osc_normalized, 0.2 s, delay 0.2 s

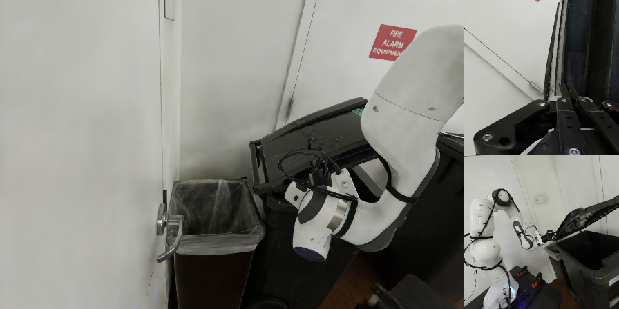R 515 -167 260, 57 -78 26, -34 -51 -79, 3. Camera 149 480 591, 72 -52 -46, -53 -84 12

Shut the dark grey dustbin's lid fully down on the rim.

[-0.049, -0.073, -0.228, 0.211, -0.149, -0.002, 1.00]
